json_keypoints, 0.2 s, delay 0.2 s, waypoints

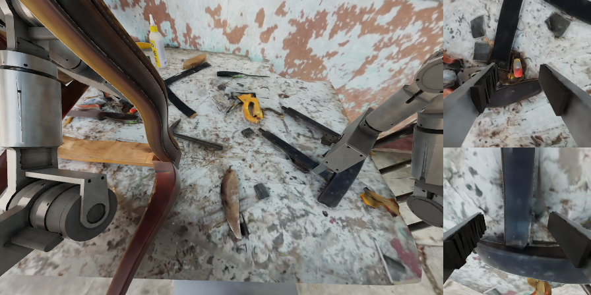R 447 -236 69, 0 0 -100, 67 -74 0, 67. L 699 407 82, 38 -15 -91, -42 -91 -3, 44. Camera 243 122 482, 53 -10 -84, -5 -100 8
{"right": {"points": [447.2, -236.1, 189.1, 418.0, -203.8, 69.1, 476.8, -268.1, 69.1]}, "left": {"points": [654.0, 425.1, 191.7, 685.8, 377.9, 81.2, 713.1, 436.3, 83.0]}}

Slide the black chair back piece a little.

{"right": {"points": [447.3, -237.0, 179.5, 418.3, -205.3, 59.5, 476.6, -268.7, 59.6]}, "left": {"points": [654.7, 425.2, 192.1, 686.1, 378.1, 81.5, 713.3, 435.9, 83.1]}}
